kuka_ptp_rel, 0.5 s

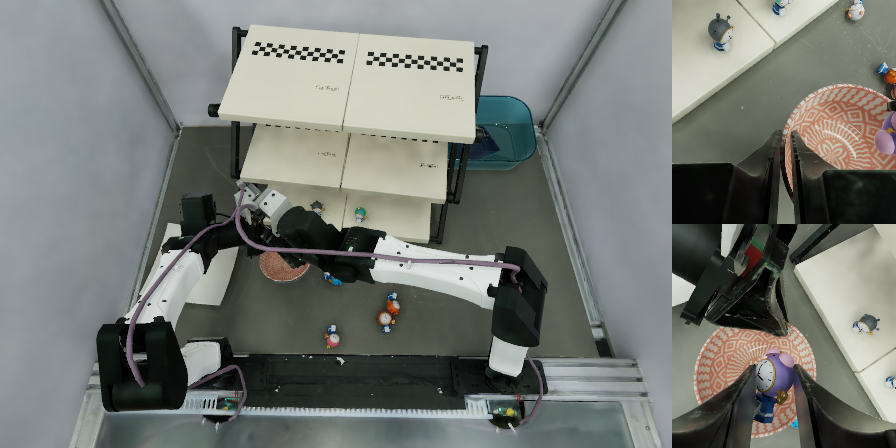R joints 69 104 89 -19 17 4, 233 155 212, 55 63 -55, 79 -61 9, 28. L joints 2 68 39 -16 55 21, 276 186 145, 44 -80 -42, -76 -58 31, 7. Camera -145 21 958, 49 3 -87, 2 -100 -3

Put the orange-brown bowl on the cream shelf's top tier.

R: PTP_REL {A1 -0.46, A2 2.43, A3 -7.30, A4 8.66, A5 -2.30, A6 -1.64}
R: GRIP(0.0)
L: PTP_REL {A1 0.00, A2 -0.16, A3 -0.25, A4 0.00, A5 -0.32, A6 0.00}
L: GRIP(0.0)
